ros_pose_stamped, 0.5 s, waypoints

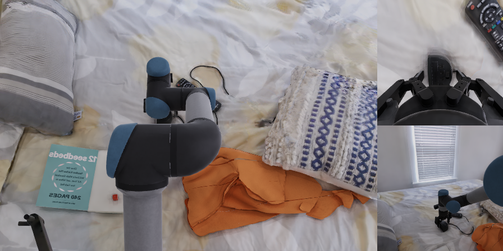R 717 219 17, 0 0 -100, 19 -98 0, 85. Camera -15 35 1208, 50 6 -86, 12 -99 0
pose: {position: {x: 0.7173, y: 0.2193, z: 0.0168}, orientation: {x: 0.995, y: 0.097, z: -0.002, w: 0.001}}
gripper: {position: 0.0847}

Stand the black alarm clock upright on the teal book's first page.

pose: {position: {x: 0.7165, y: 0.2192, z: 0.0088}, orientation: {x: 0.996, y: 0.095, z: -0.001, w: 0.001}}
gripper: {position: 0.0222}
